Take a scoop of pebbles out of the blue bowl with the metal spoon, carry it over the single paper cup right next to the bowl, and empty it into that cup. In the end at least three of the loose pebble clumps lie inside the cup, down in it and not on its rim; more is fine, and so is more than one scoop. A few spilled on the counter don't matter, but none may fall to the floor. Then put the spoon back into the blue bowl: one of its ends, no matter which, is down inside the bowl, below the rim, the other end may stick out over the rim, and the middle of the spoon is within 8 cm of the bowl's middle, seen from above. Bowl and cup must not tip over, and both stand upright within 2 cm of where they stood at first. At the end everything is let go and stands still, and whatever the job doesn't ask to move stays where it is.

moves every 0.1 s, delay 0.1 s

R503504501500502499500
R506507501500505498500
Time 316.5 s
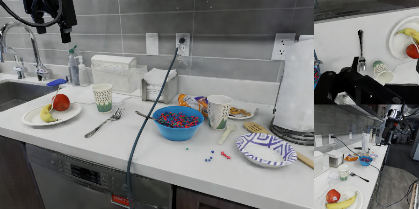C524 R434511381487597522414478546089e390451257

R514517503501511495494
R522525504501516491494
R529533504500521488492
R532536502500523487500
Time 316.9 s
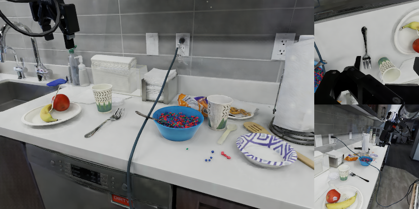C524 R437516382493597524418481554083e390451258

R533537502501524487491
R534537502501525487500
R535537502501525487492
R535536502501525487495
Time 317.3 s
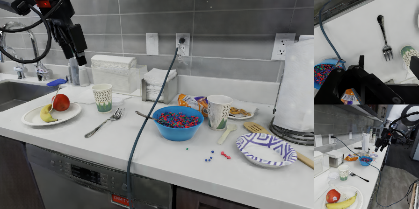C524 R446527384510597524431489572073e386451261

R535536503501525487491
R535536504501525487495
R535536504501525487492
R535536505501525487495
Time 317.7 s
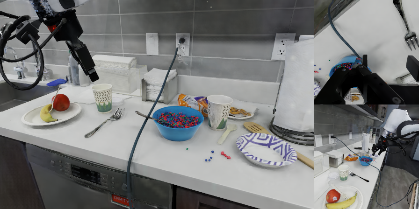C524 R455538385528594520450496587064e383450268

R536536506501523488493
R537536507501522489500
R539535508502517492500
R539532510502512495500
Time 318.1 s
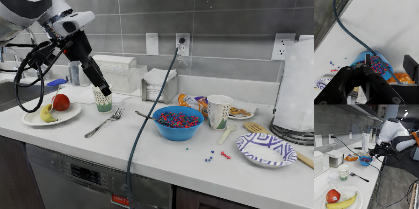C524 R464549386543589512471501596056e384449280

R534524511502507497500
R531519512502504499500
R526514513
R523512512
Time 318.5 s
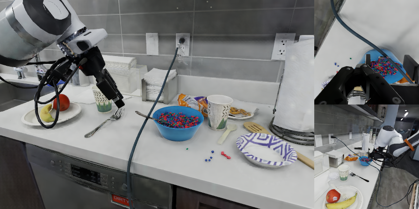C524 R473558387547588510478501598056e392449288

R520510511
R517508510
R515506510
R513504509
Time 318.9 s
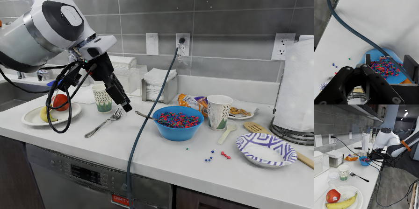C524 R478562388547588510479501598056e398449292

R513503508
R513503508
R513504507
R510502507
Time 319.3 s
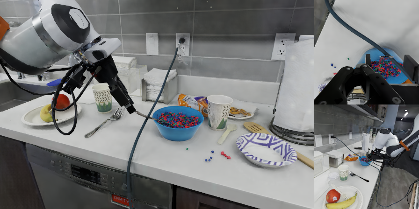C524 R480563389547588510479501598056e402449293

R508501506
R506499506
R506498505
R505497505
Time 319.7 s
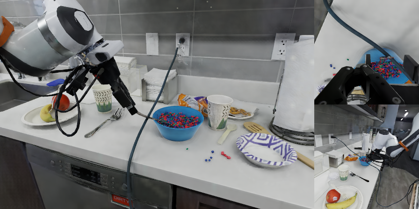C524 R481565389546588510479500598056e404449294

R505497505
R505498504
R503499503
R502500501
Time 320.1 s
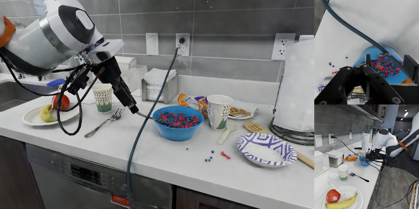C524 R482564390547588510479500598056e405449294

hold
hold
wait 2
R501502500
R502505500
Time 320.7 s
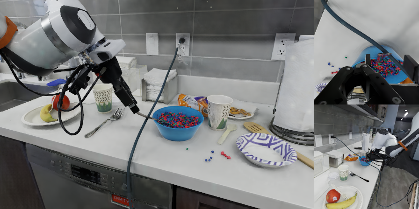C524 R483564391547588510479500598056e405449294

R505510500
R506514501
R506513501
R505512502
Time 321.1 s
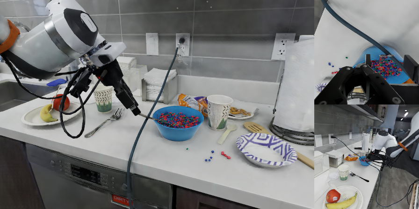C524 R484566390548587510479500598056e408449295

R505511502
R504510503
R504509502
R504509502499500500500
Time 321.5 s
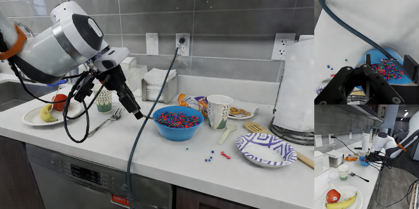C524 R485569391548587510479500598056e412450296

R504509502
R503507501499500500494
R502505500499500501494
R502503499499500501491
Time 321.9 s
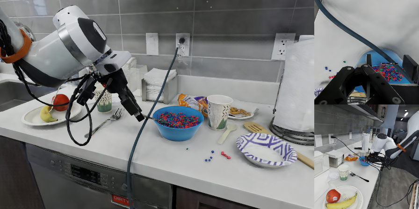C524 R486572391548587511479500598052e415450296

R501501499499500500495
R501501499499500500460
R501501499499500500460
R501501498499500500460
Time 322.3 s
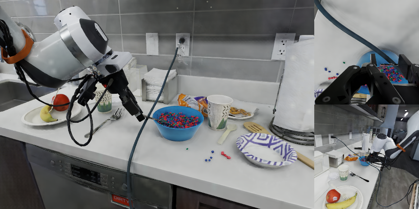C524 R486572391547587511479500598036e416451297

R501500498499500500470
R501500498499500500476
R501500498499500500476
R501500498499500500476
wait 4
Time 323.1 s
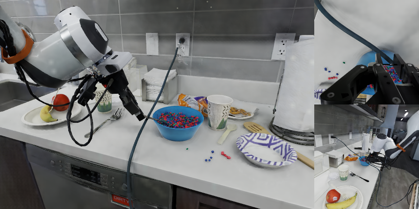C524 R486572391547588511479500598025e416451297

hold
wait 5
R499499500
R499497500
R498492500500500499490
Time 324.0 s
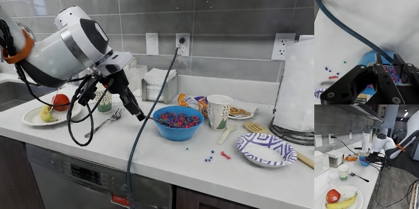C524 R487572391547588510479500598025e416451297

R498488500500500498490
R497481500501500496490
R497475499501500495490
R499467497501497494490
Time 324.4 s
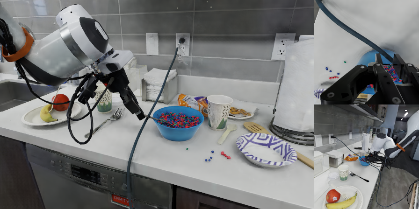C524 R487571391547588510479500598025e415450296

R500462494501495494490
R506455487501490494490
R509451482502486494490
R514447479502482494490
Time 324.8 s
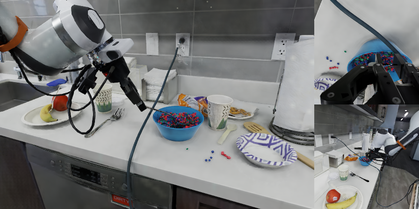C524 R489562391548587512475501597025e408449294

R518444476503480494490
R517447478503480494490
R515451481503482495490
R509463486503485495490
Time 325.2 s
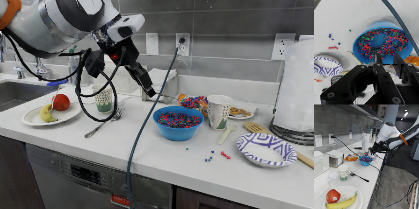C524 R496548385546586520458501591025e400448288

R505472491503489496490
R500483496503493496490
R497489498503496496490
R496493499503497497490
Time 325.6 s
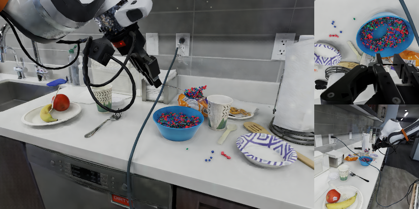C524 R499541382545586525449501586025e398448283

R496493500503498497490
R497492499503498497490
R497492499503499496490
R497493499502499497490
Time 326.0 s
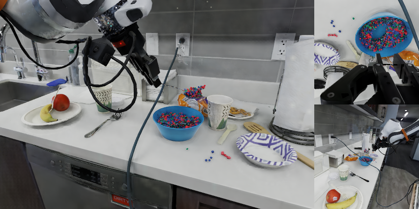C524 R499541383545586526448501585025e398448283

R497495498
R498497499
hold
hold
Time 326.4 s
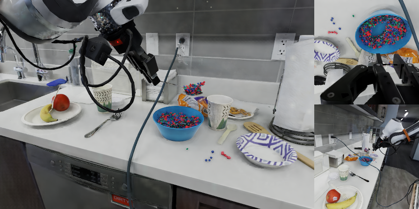C524 R498539382546584528448501585025e396448281

R501501502
R501501502
R501501502
R501501501
R501501501
R502501501
R502501501
R502501501
R506500501
R511500501499499502490
R523497500498497504490
R535494500497496507490
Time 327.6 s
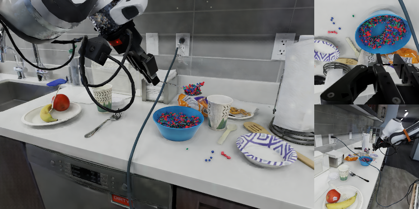C524 R498539382546584528447501585025e396448282

R545493501495495509490
R549493504493494511490
R540495508494495510490
R536495512494495511490
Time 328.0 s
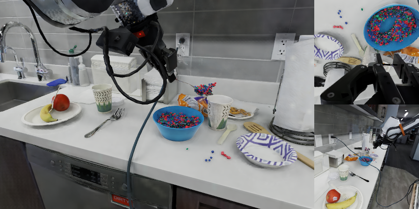C524 R510536380540588526443501582025e404448284

R533494514493495512490
R529491516492497514490
R527488517491498514490
R523488518491499514490
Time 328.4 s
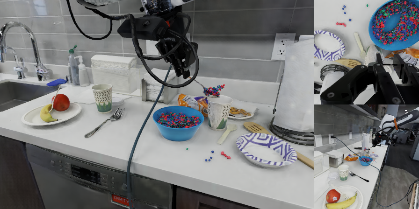C524 R519534382530593521440501580025e413449289

R520489518492499513490
R517491517492499512490
R515492515493500512490
R514492513493500511490
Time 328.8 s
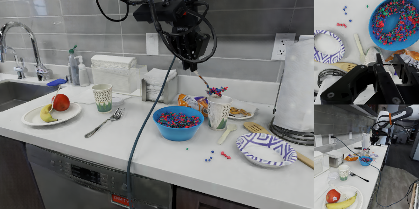C524 R524531385519597514439500579025e423452295

R514492512493500511490
R514492512493500510490
R515492512493500510490
R514493511493500509490
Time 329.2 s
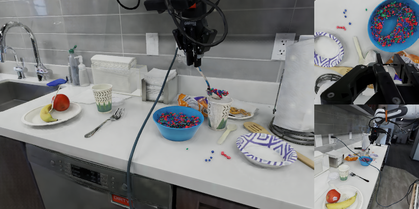C524 R526529388510599508439500579025e431456301

R513494510494501508490
R511496508495501506490
R509497506495501504490
R507498504496501504490
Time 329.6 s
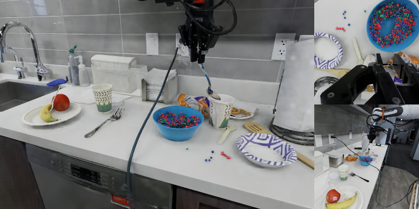C524 R529527390503600504439499579025e438461306

R505498502496501503490
R503499500497501502490
R502499499497501501490
R501499498497501501490
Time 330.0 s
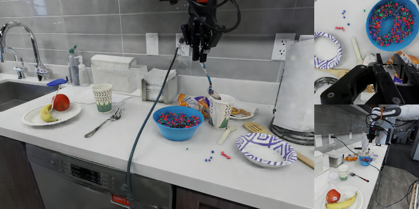C524 R530527391501600503439498579025e441463308

R500499498497501501490
hold
hold
hold
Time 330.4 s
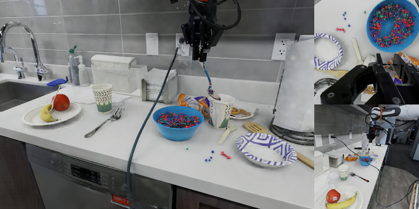C524 R530526391500600502439499579025e441464309

R501501499
hold
hold
hold
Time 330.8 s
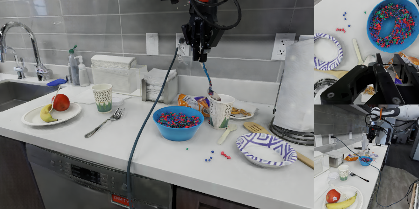C524 R531527391500600501439499579025e442465309

hold
hold
hold
hold
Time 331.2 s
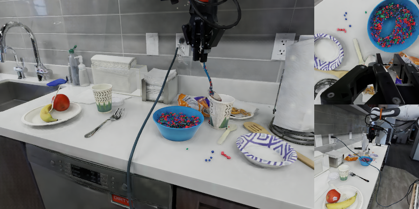C524 R531527391500600501440500580025e442464309

R494498499501501498490
R489496499502502496490
R475496498505506492490
R461497496507509488490
R460499493506508489490
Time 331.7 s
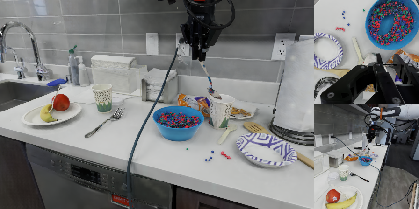C524 R529526393504600503443500582025e439462308

R452505487505509489490
R450511485505510489490
R449516484506511488490
R448523485506511488490
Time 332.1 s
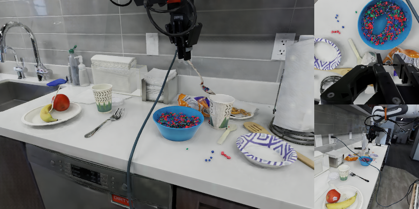C524 R518526393514599507451501587025e426454301

R448528485506511488490
R451529486505510489490
R455534487505510490490
R459536489504509491490
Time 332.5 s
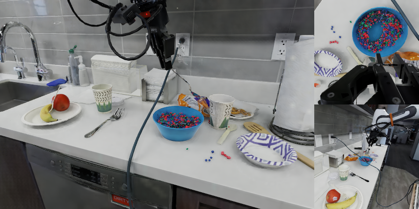C524 R506533393525596509461502592025e416450294

R462539491504509492490
R473528491504506494490
R474528493504506494490
R475529493504507493490
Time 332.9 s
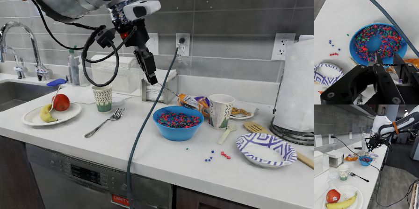C524 R496543392532594508469502595025e411449291

R472533495504508493490
R471540495504507493490
R474542495504505494490
R482534495503503495490
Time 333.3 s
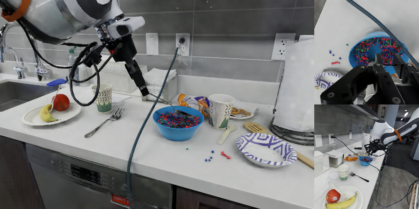C524 R489553392539592507477502597025e410449292

R489533496503502496490
R495530497503501497490
R497529498503500498490
R497523498
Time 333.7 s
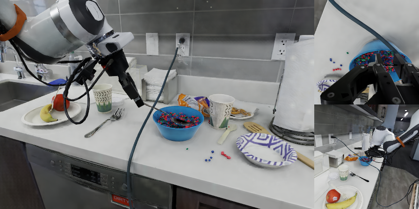C524 R486561392544589507480502598025e411449293

R497520498502499499490
R498517498
R497516499502499499490
R497516498503499499490
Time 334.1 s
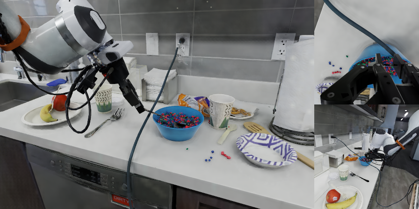C524 R487566392546588507481502598025e413450295

R497516498503498499490
R496514497
R496514497502499500490
R496514498502499499490
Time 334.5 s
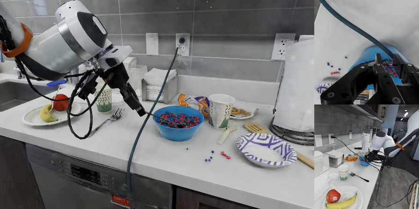C524 R487569392548587508480502598025e414450296

R496512497
R496510497
R496508496
R496506496
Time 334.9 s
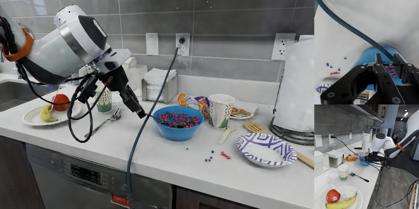C524 R487570392550586508481502598025e415451297

R496506497
R496506496
R496505497
R496504497
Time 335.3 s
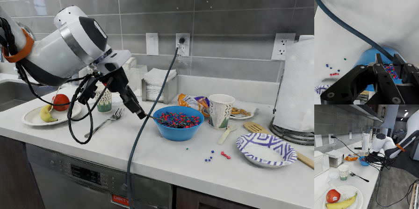C524 R487571392550586509480501598025e416451297

R497502498
R497501498
R498500499
R498500499
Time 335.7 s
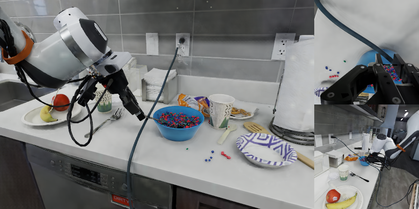C524 R487572391549587510480500598025e416451297

hold
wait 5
R499499499500500500530
R500499499500500500530
R500499499500500500530
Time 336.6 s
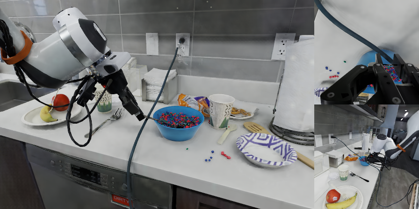C524 R486572391549587510479500598030e415451297

R501498500500500500520
R500494501500500500510
R498491501
R493480500
